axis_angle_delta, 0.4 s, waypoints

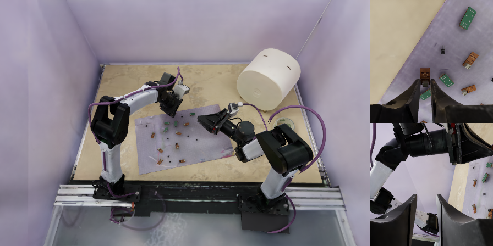R 296 -33 173, 57 82 9, 14 1 -99, 28. L 391 110 41, 26 -30 -92, -62 -78 8, 13. Camera -139 -23 915, 48 7 -87, 8 -100 -3

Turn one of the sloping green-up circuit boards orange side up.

right position: 0.0 0.0 0.0
left position: 0.3 0.4 -1.7; rotation: 0.96 -0.04 -0.29 5.8; gripper: 0.0
